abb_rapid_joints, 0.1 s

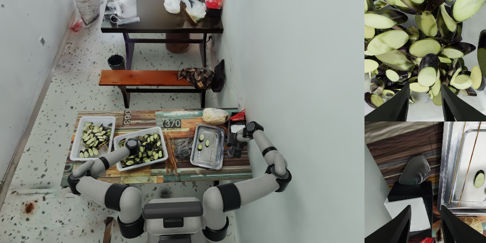R joints -62 68 -65 -85 -55 -57 -36, 406 -364 184, 8 -2 -100, 25 97 0, 35. L joints -51 56 -71 -109 -21 45 -67, 414 248 111, 1 18 -98, -100 4 0, 36. Camera -85 -16 1310, 51 -3 -86, -5 -100 1
T_ROB_R: MoveAbsJ [-61.6,68.2,-64.7,-84.6,-55.5,-57.4,-36.4], vmax, fine, tool0;
T_ROB_R: g_MoveTo 34.7;
T_ROB_L: MoveAbsJ [-51.4,56.0,-70.9,-108.9,-21.1,45.1,-67.2], vmax, fine, tool0;
T_ROB_L: g_MoveTo 36.5;

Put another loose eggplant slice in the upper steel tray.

T_ROB_R: g_MoveTo 35.0;
T_ROB_L: MoveAbsJ [-49.6,56.3,-71.1,-108.5,-22.3,43.6,-65.1], vmax, fine, tool0;
T_ROB_L: g_MoveTo 37.1;
